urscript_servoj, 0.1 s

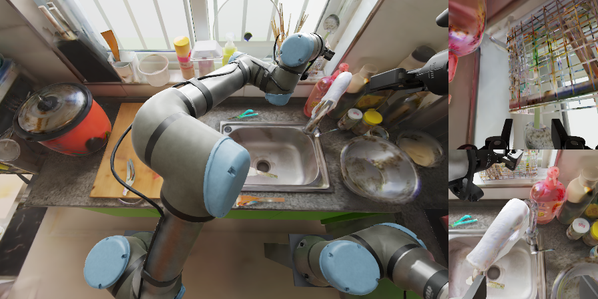R joints -73 -54 -110 -77 83 15, 376 -369 609, 52 1 -85, 0 -100 -1, 88. L joints -123 -133 -66 -9 86 -175, 705 -331 485, 70 -52 -49, 62 78 5, 41. Camera 51 -1 941, 44 2 -90, 2 -100 -2
servoj([-1.2671, -0.9359, -1.9224, -1.3457, 1.4431, 0.2642]) # right
rq_move(0) # right
servoj([-2.1514, -2.3198, -1.1578, -0.1496, 1.5048, -3.0530]) # left
rq_move(137) # left

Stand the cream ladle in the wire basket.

servoj([-2.1230, -2.1600, -1.3279, -0.3266, 1.3636, -3.0033]) # left
rq_move(138) # left
